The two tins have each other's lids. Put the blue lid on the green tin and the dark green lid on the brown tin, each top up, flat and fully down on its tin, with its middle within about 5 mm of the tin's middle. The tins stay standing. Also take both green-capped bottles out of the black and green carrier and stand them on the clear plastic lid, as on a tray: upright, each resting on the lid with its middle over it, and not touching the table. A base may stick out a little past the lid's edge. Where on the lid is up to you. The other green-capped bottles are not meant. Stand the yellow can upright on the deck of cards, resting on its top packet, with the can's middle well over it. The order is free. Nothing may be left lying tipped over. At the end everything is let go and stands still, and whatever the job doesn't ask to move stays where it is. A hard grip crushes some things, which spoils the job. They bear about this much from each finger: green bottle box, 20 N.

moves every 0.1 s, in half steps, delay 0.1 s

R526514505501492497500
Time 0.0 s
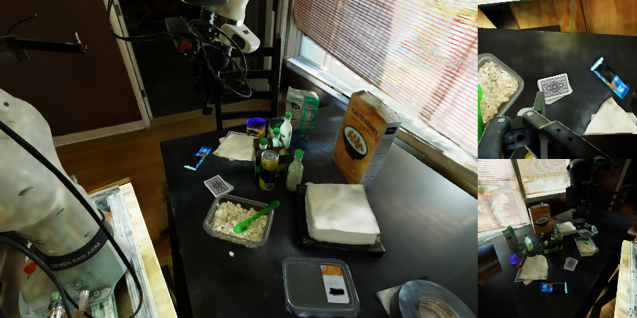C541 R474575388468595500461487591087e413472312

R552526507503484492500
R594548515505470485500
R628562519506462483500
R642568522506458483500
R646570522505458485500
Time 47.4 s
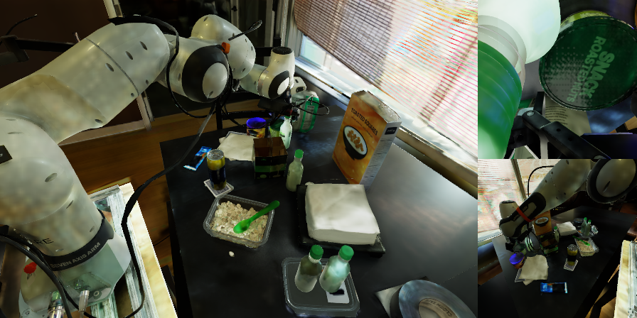C541 R547645480514596523415500553087e470544375

R495498487
R492498484
R491498482
R490498480
R491498482
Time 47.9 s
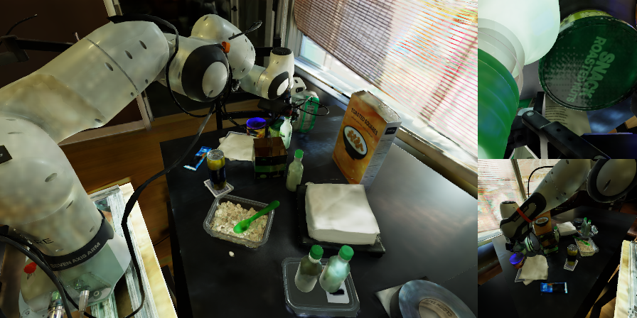C541 R547645480515596524415500553087e470543375

R491498482
R491498482
R491498482
R492498484
R490502485
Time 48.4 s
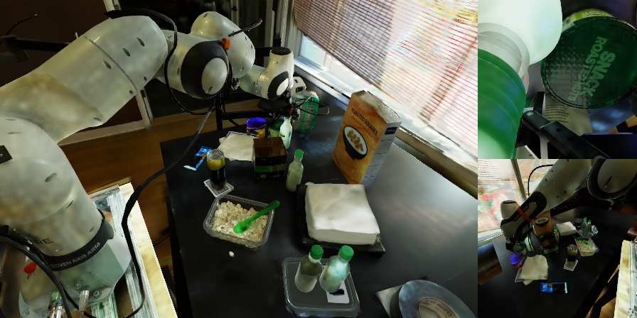C541 R547644479516596524415501553087e470541375

R489508487
R490512491
R496512495
R499508498
hold
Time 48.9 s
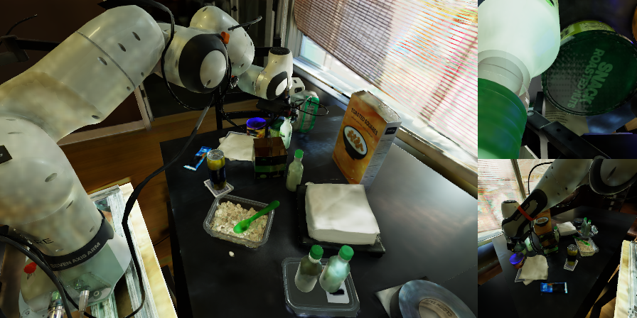C541 R546645477515596523415501552087e469539375

R503500503
R504498505
R502500506
R502500506
R502500506
R502498506
R501500504
hold
R499502503
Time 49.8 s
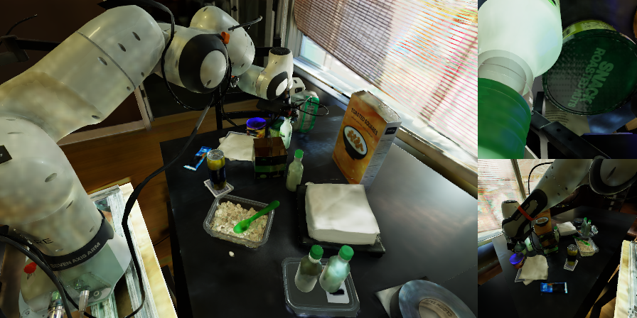C541 R546644477515596523415501553087e469539375

R499504503
R499504503501500502481
R499504503501500502481
R499504503501500502483
R498506501501500502484
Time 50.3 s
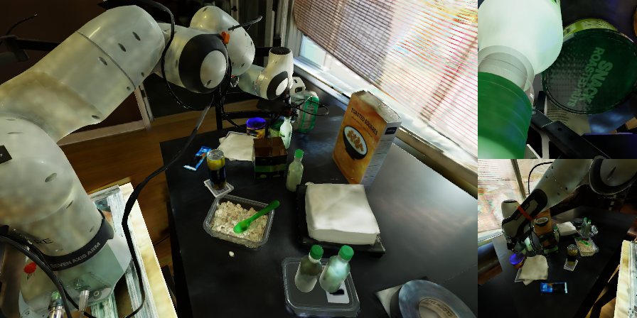C541 R546644477515596523415501553084e470539375

R498504501501500502484
R498504501
R497478508
R495452515
R491422525
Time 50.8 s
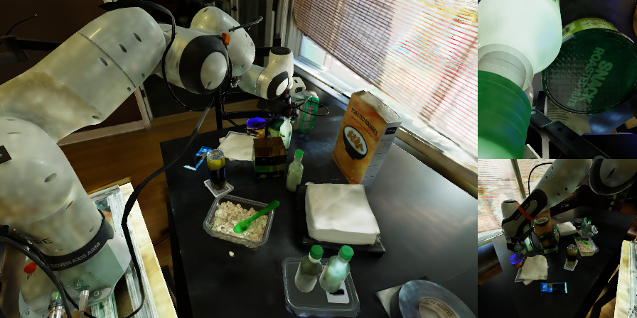C541 R546643478515596524415500553084e469538375

R488400529500498500490
R473412519497496499490
R457432510497494499490
R428464498496492500490
R407488487496492500490
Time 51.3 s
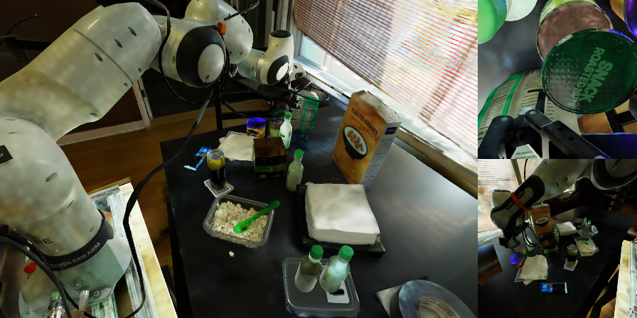C541 R543631484513596526414499550084e467534375

R375500478496490500490
R354502473497488497490
R334502466497488497490
R325498459496488495490
R320496452496488495490
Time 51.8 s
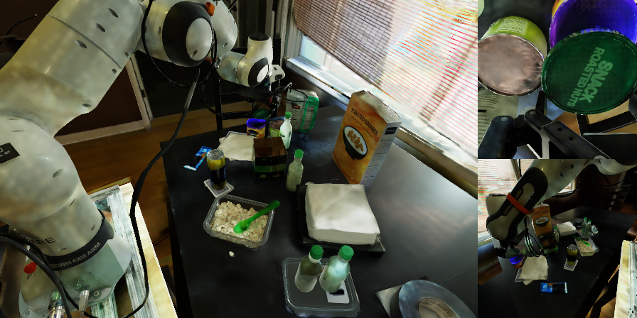C541 R518636486510596527410497543084e460524376

R321496448496488495490
R331494446496488495490
R341494446498488494490
R357492448498488494490
R369492450498490494490
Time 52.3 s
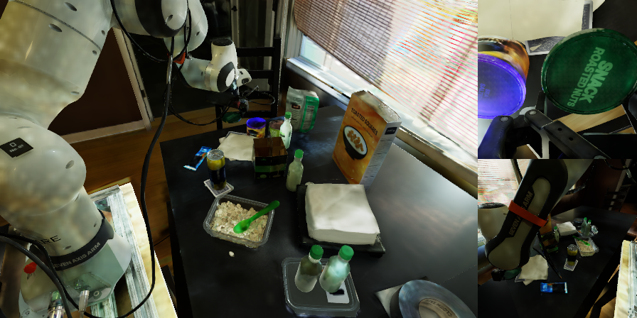C541 R486639484507596526406498534084e449513377

R384492455498492494490
R395492462500492494490
R411496464500492494490
R422502466502494493490
R440514463502494493490
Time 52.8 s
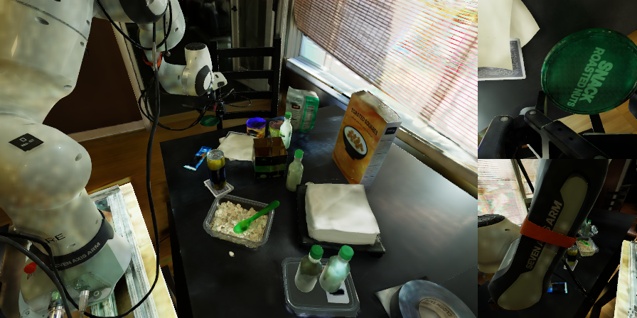C541 R463642482505596526404497527084e442509378

R453524463502494493490
R470534462502494493490
R484542465502494493490
R497546471502494493490
R505546474502494493490
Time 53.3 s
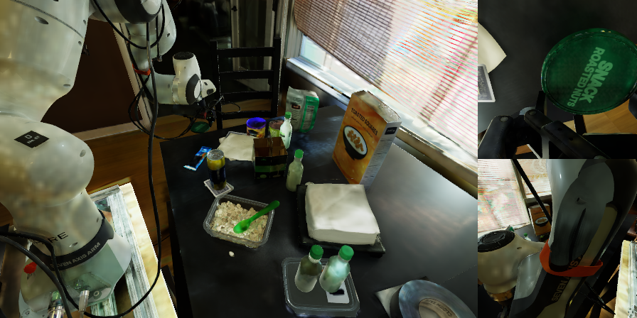C541 R455650478504596526403498523084e439511379

R510540477502496495490
R513532478502496495490
R514524482502496495490
R514516482502496495490
R515510483502496495490
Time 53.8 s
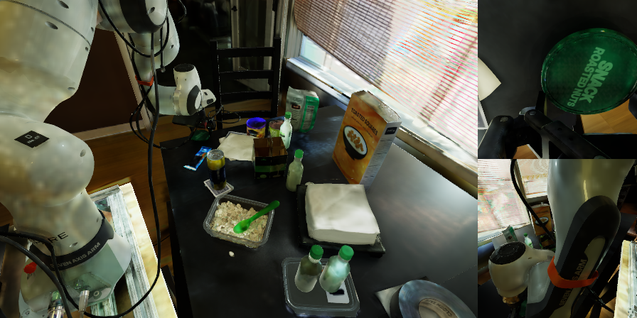C541 R454658476504597526403498522084e439515382

R514506486504496494490
R515500488504496494490
R515496488502496495490
R513492489502496495490
R513490489502496495490
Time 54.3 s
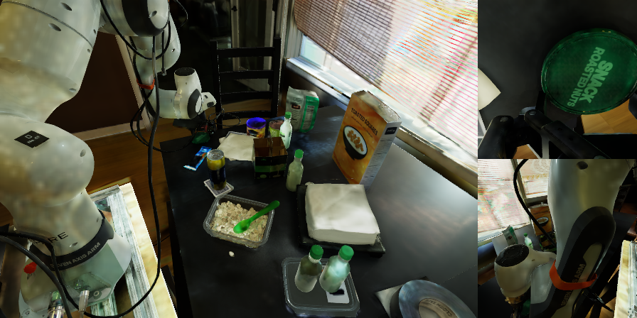C541 R455660475504596526403498522084e440516382

R513490489502496495490
R513490489502496495490
R510492487500496496490
R506492489
R501492491
R498490494
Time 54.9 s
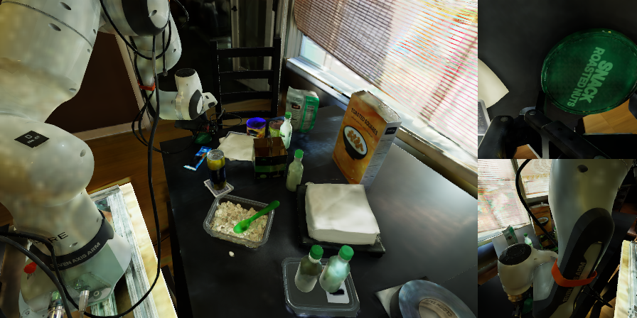C541 R457660474505596527402500520084e440516382

R497492497
R497494499
hold
hold
hold
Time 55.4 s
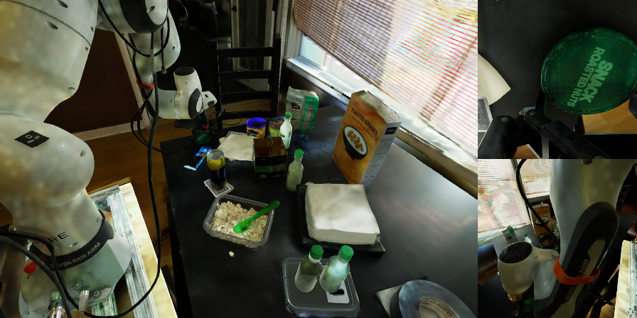C541 R456658474505596527402500520084e440515381

hold
hold
hold
R500502500500502500514
hold
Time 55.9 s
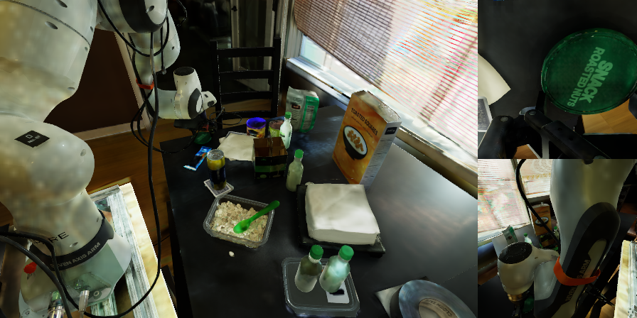C541 R456658474506596527402500520084e439515382

hold
hold
hold
hold
R501498504
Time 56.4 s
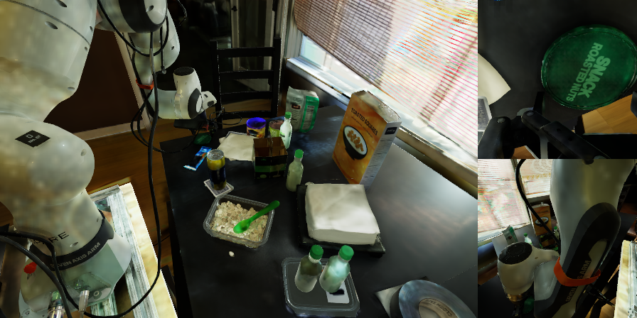C541 R456658474506596527402500520087e439515382

R501496508
R502492510
R503488514
R504476520
R505466524
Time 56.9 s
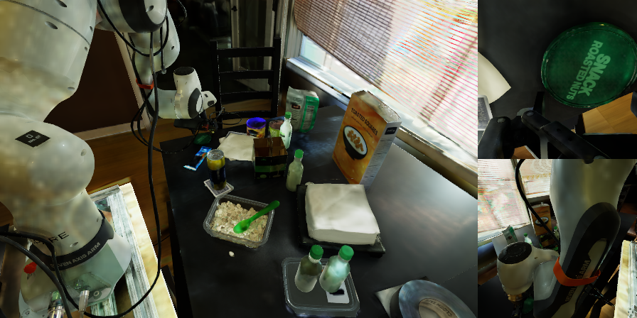C541 R457658475506596527402500520087e439514381

R505438519498508501500
R504416516498514501500
R525416509499528503500
R546426503498538501500
R587446496498552501500
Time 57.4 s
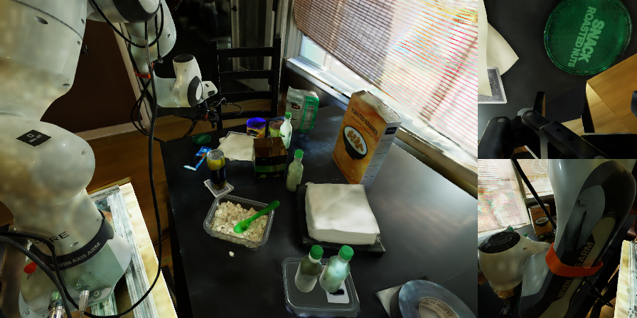C541 R460646478509596527405500531087e437509379

R616462493498562501500
R637472498498568501500
R645478503499570503500
R646480510501572502500
R645486514501572502500
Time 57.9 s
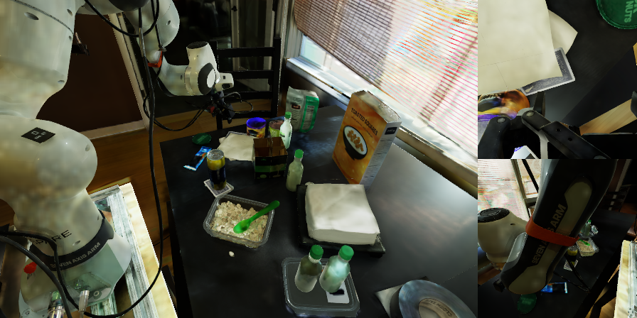C541 R485638475519596520426500568087e436508378

R641492520500570500500
R636498524500566500500
R628502530500560500500
R619504531501556502500
R606508529501550502500
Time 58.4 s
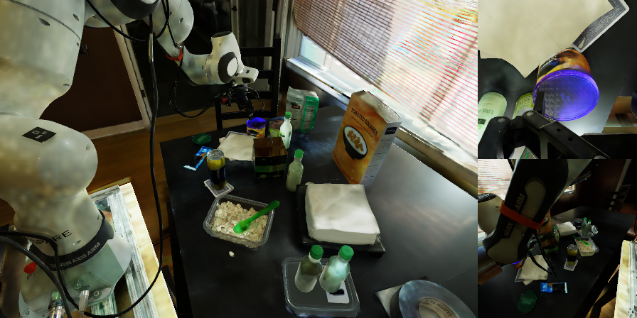C541 R511632476526596511461500592087e440514381

R597510529501544502500
R585512525501536502500
R575514522499532503500
R564518516499530503500
R557520514501528502500
